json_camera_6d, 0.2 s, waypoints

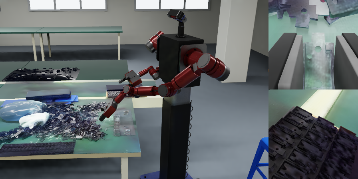R -97 -42 2332, -85 50 -17, -46 -55 69, 78. L -222 196 1906, -64 71 29, 5 -34 94, 17. Camera 855, 0 -94 -34
{"right": {"position": [-0.097, -0.042, 2.332], "rotation": [-0.249, -0.671, -0.699, -0.463, -0.551, 0.694], "gripper": 0.078}, "left": {"position": [-0.222, 0.196, 1.906], "rotation": [-0.764, -0.619, -0.182, 0.051, -0.340, 0.939], "gripper": 0.017}}

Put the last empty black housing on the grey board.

{"right": {"position": [-0.097, -0.042, 2.332], "rotation": [-0.249, -0.671, -0.699, -0.463, -0.551, 0.694], "gripper": 0.078}, "left": {"position": [-0.222, 0.185, 1.903], "rotation": [-0.766, -0.615, -0.189, 0.041, -0.340, 0.940], "gripper": 0.016}}
